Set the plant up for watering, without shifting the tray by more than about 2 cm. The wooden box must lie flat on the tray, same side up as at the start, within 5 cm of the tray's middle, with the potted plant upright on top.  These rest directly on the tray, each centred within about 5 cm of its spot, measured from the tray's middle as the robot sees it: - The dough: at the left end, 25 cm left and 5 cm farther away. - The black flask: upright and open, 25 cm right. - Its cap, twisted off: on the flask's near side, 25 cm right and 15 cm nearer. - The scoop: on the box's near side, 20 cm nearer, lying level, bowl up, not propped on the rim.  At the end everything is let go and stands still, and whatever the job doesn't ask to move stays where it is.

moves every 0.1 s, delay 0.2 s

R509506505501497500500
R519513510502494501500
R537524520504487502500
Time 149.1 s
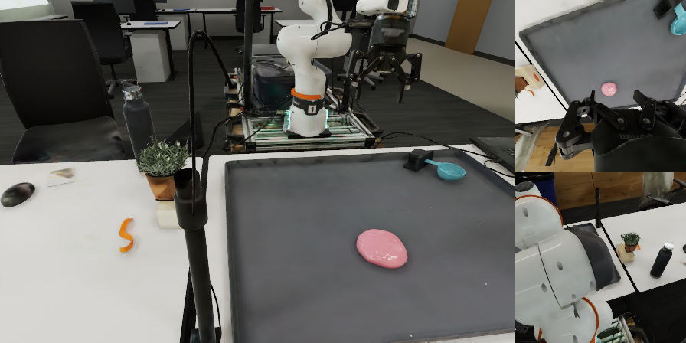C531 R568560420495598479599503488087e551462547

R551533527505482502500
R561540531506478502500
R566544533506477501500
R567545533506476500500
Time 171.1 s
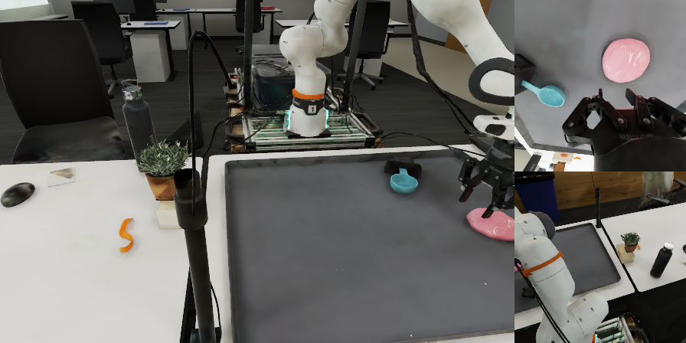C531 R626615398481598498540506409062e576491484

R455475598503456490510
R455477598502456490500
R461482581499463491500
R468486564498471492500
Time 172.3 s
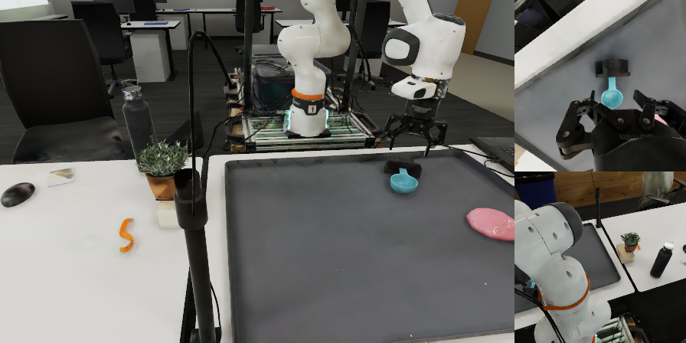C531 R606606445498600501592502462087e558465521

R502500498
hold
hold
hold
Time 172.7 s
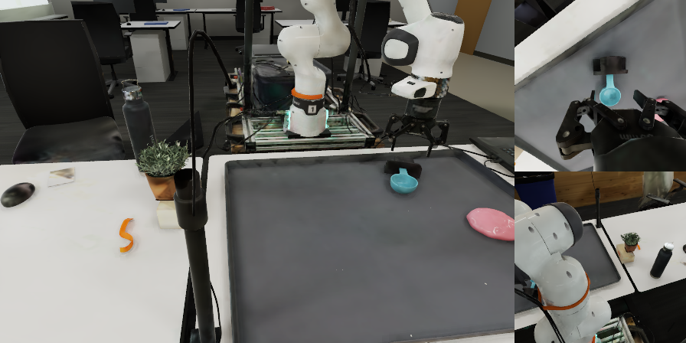C531 R606605443500600499592500461087e558465521

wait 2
R504501511500499500500
R508501522500497500500
R513509536500496500500
R515514545500495501500
R512525539499496501500
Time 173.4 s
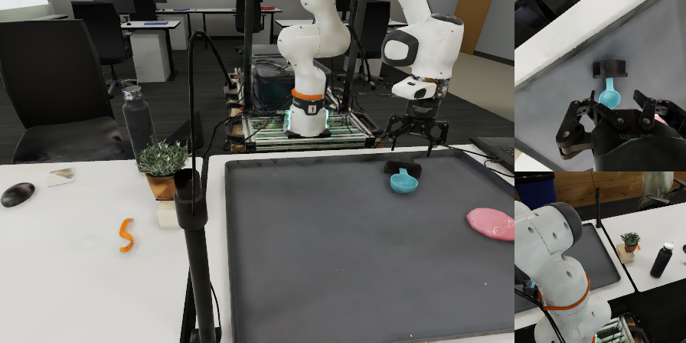C531 R608606446500600500593500462087e559465521

R508534529
R504535515
R502536506
R503526501
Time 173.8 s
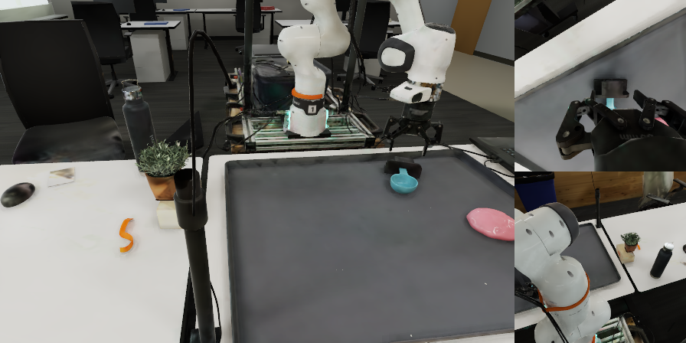C531 R611613457500600499594500467087e560465521

R502517498
R501509496500500501460
R502504494500500501460
R502502494499500501460
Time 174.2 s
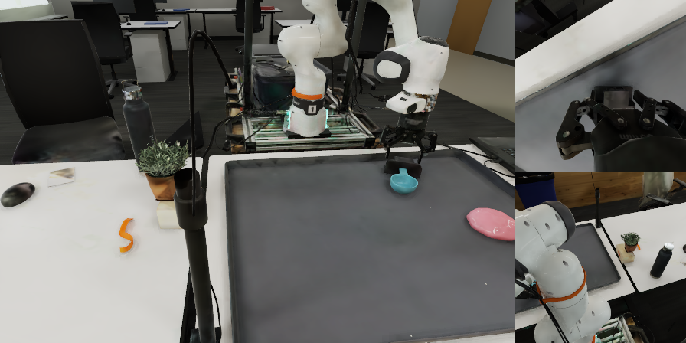C531 R611620460500600500594500467086e561467515

R502502495500501501460
R502502498500500501460
R501502500501500500460
R501501501501500500460
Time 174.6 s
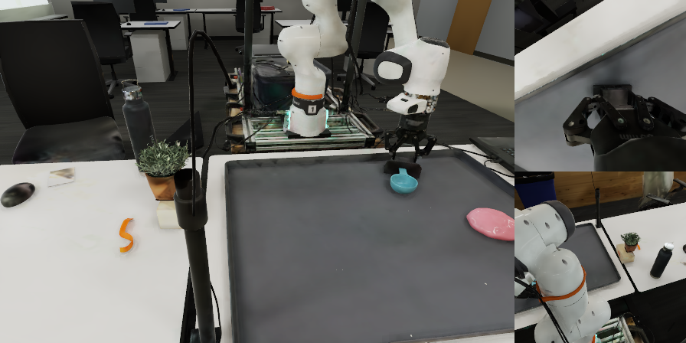C531 R611620458500600499594500467055e561467514

R501501501501500500460
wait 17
R499490500500498501490
R496479500500495500490
R484478498500483501490
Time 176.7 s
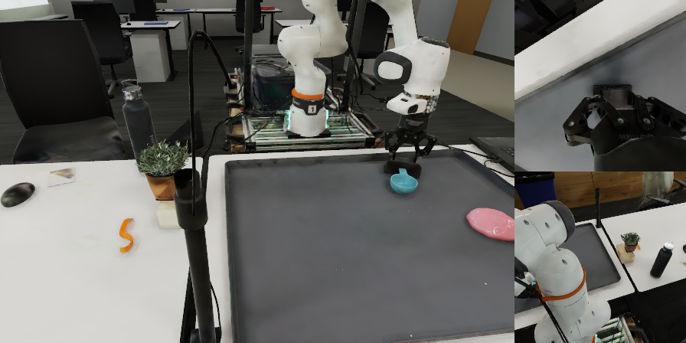C531 R611620458500600499594500467055e561467514

R471478496499472501490
R454481494498459501490
R440485493498450501490
R431488494498444501490
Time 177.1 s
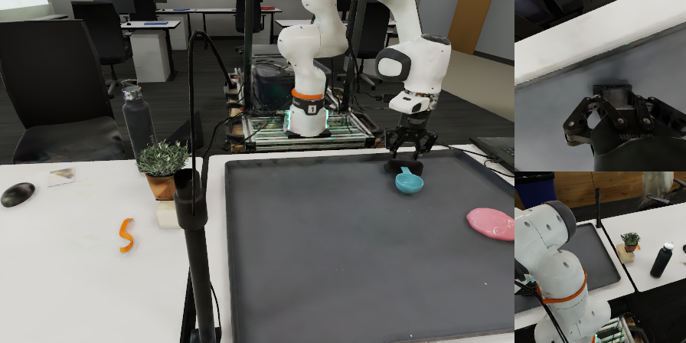C531 R610618457501600501599499483055e560466516

R428489495498440501490
R429488496498438501490
R430488496498436500490
R431488496498435500490
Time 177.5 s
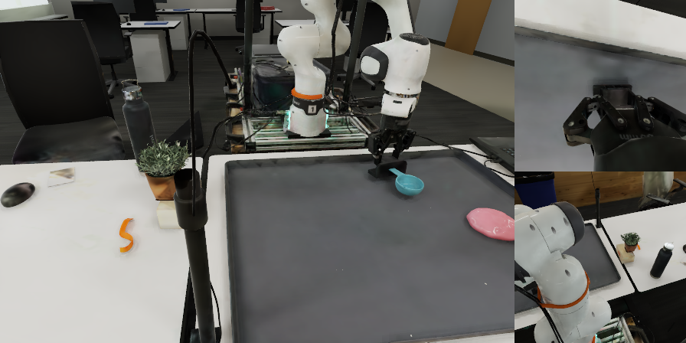C531 R594617453501600501594499534055e557465519

R431488497498434500490
R434488497498436500490
R438489498498439500490
R452497500498452500490
